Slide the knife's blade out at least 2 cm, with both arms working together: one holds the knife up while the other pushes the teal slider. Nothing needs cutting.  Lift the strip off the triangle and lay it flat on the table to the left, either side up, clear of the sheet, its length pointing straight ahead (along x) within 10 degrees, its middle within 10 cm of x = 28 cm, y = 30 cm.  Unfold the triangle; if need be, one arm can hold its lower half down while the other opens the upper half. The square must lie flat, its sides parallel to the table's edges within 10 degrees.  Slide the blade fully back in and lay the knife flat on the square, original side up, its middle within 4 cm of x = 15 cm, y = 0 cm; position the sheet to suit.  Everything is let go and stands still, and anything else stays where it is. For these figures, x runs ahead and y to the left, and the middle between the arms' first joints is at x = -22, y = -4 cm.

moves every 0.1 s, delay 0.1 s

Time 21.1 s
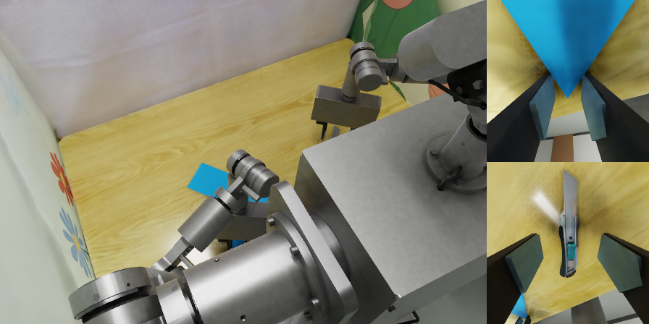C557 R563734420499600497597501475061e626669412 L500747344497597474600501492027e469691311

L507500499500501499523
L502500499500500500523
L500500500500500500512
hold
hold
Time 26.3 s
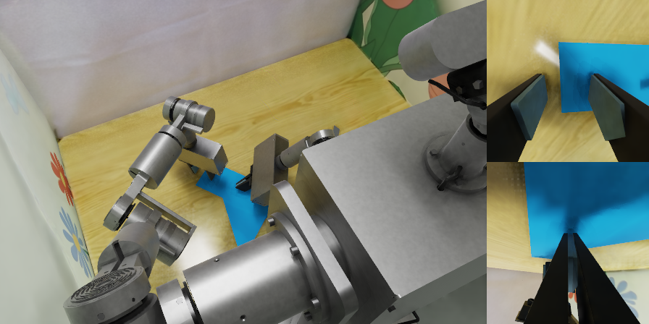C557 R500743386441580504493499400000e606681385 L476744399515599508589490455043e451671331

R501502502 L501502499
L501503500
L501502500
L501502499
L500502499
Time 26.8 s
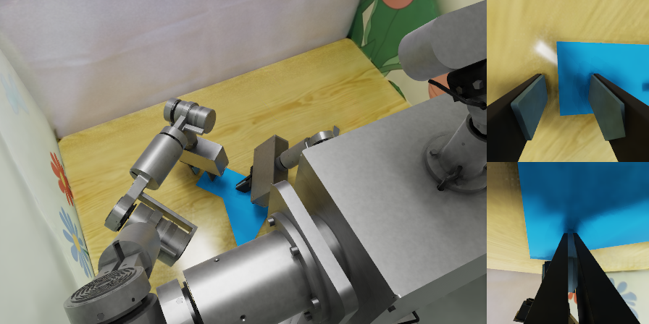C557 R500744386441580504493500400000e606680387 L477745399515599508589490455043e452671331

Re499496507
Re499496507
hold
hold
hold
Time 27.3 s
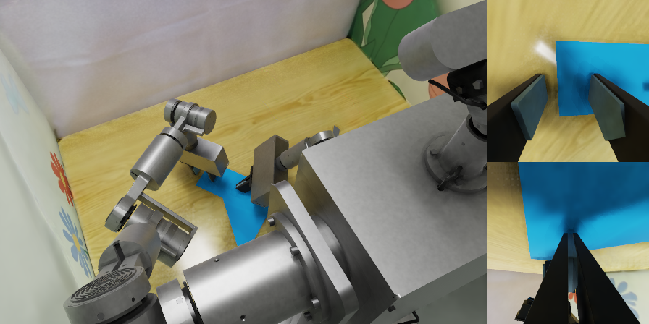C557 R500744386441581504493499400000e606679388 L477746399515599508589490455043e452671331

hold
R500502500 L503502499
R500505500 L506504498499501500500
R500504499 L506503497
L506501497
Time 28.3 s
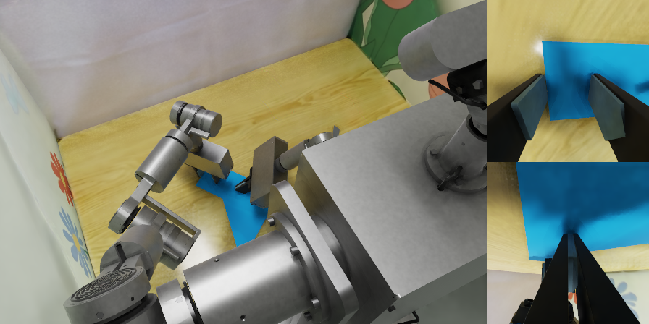C557 R499745386440580503494500400000e605678389 L480746397514599507588490454043e453672331

L504489499500500498500
L503488498498500496500
L503487498497500495500
L502490501499499497500
L503490500498499495500
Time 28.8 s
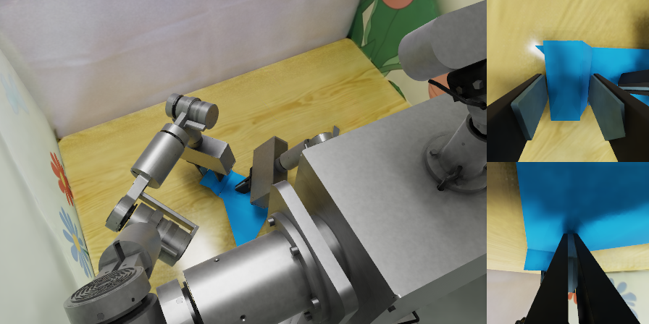C557 R499745386440580503494500400000e605677390 L482740396521598504587483454043e452670332

Re498495507 L504488498496500492500
Re498494507 L502489500497500494500e492489506
L503490499496500493500e492488507
L504489497495500491500
L503491499497500494500
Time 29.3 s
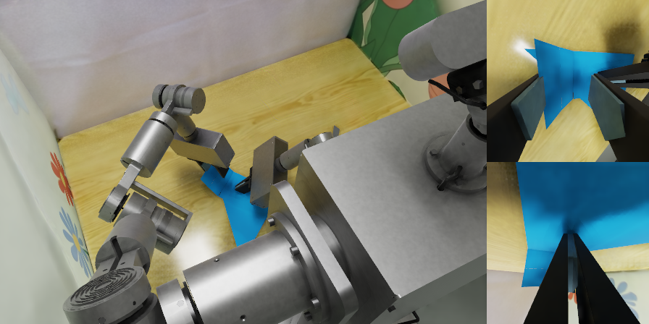C557 R499745386440580503493499400000e605676391 L485734394536593497584467457043e450666334

L504494499497500493500
L507494497495500491500
L506499497497499495500
L505503499
R500499500e498495506 L502506499501500501487e495500499
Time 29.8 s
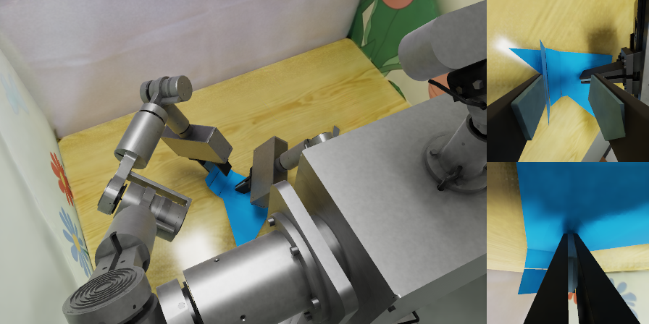C557 R499745386440580503494500400000e605676392 L488733393545589492580457459043e449663336

R500498500e498494507 L499507500501500503487e494499499
R500499501 L497504500501500503494
R501499500 L497503501501500502482
R501498500 L496503502501500502483
R500498500 L496503503501500502493
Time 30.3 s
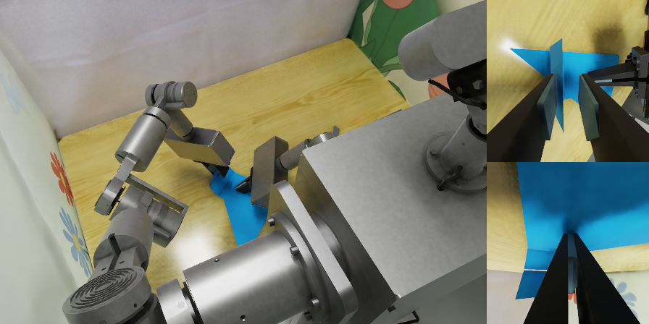C557 R500744386441580503494500400000e605675393 L487735394541591494582461457016e448664336

R500498500 L497502502
R501497500 L498501501501500501485
R501496500 L497501501501500501485
R501496500 L496502501e496495502
R501497500 L497502502500500501500e496495502
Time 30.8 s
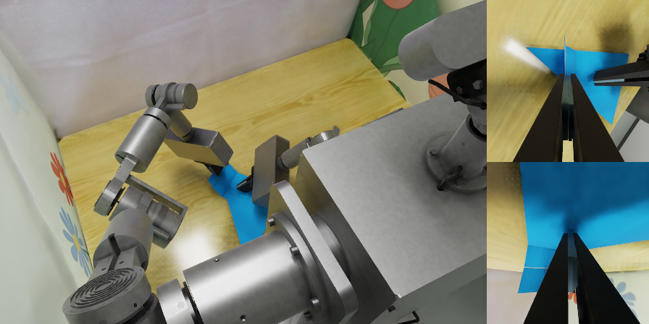C557 R501743386441581504494500400000e605674394 L486736394539592495582463457000e448664336

R500498500e498494506 L497500502
R500498500e498494507
R501497501
R501497500
R501498500
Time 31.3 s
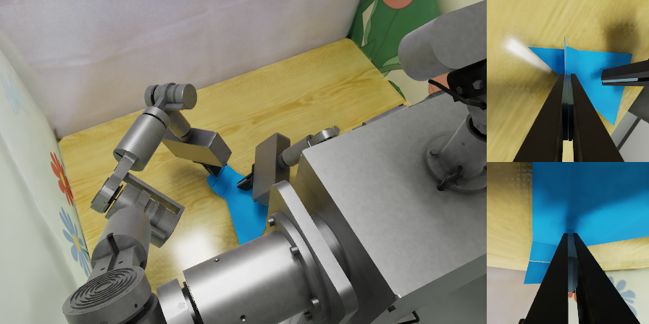C557 R501742386441581504494500400000e605673396 L485736395538592495583464457000e447663336

R501498500
R501498500
R501498500
R501498500
R501498500
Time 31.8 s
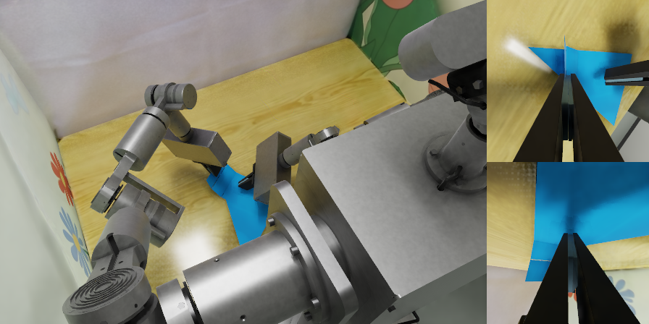C557 R501741387441581504494500400000e606673397 L485736395538592496583464457000e447663336

R501498500
R501498500
R501498500
L500499500
Re498495505
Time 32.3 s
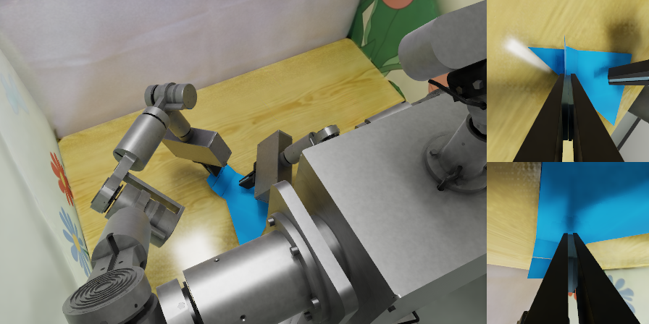C557 R502740387441581504494500400000e606672398 L485736395538592496583464457000e447663336

Re498495504
hold
hold
hold
R508493503 L502505501500494500500
R515487507 L505509501500488500500
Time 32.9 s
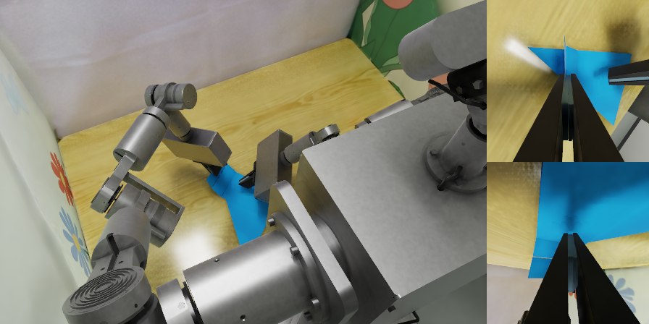C557 R502739387441581503494500400000e607671399 L485736395538592497584464459000e447664335

R524489507501496498500 L508507499500483500500
R533491507501491495500 L510503499500479500500
R537497505501485492500 L512501498500478500500
R539503504502481490500e517487520 L513501496500478500500
R539504503503481489500e515491513 L514501494500478500500
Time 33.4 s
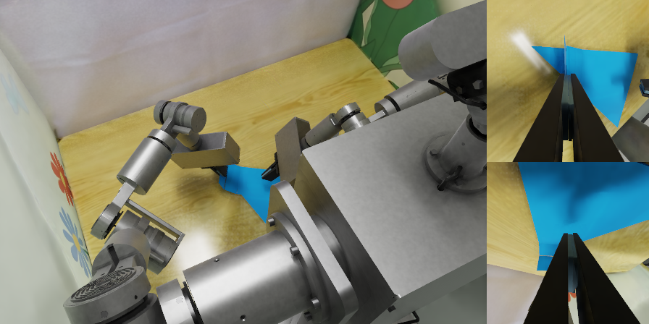C557 R521736390451587494516502401000e616665411 L490738396536593512593464496000e447675326

R540504501502481489500 L515502493500478500500
R532503502502484492500 L517502493500479499500
R525502503501488494500e508499504 L519501492500478499500e526523480
R517501502501492495500e507506498 L517501492500482499500e527520483
R510501500500495497500 L516501493500486499500
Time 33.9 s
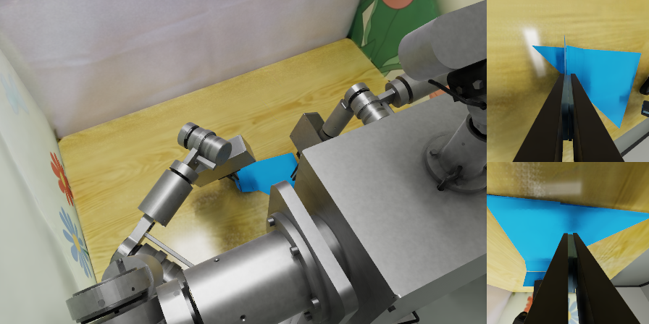C557 R537737391468594486542501409000e621662416 L499739392528592526587464533000e454685317

R504501500 L510500495499491500500
L506501497499495500500
Re502507496 L503500499
Re502507496
hold
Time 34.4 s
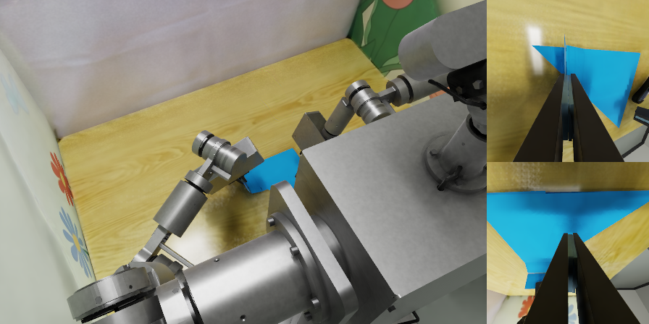C557 R538738391469594485544500410000e622663415 L501739391525593528584465542000e460688314

hold
hold
hold
hold
hold
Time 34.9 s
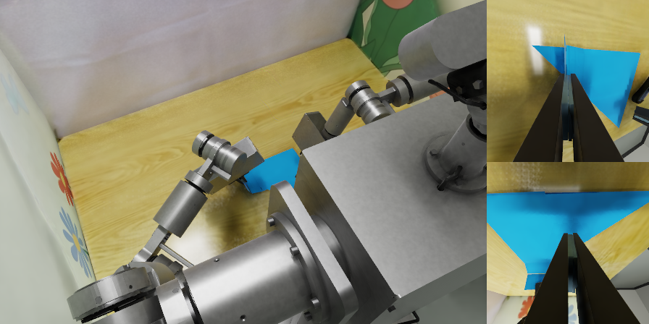C557 R538738391469594485544500410000e622664415 L501739391525593528584465542000e460688314

hold
R496504499
R492509498
R492510497
R495506497e496509492
R496507498e497510490
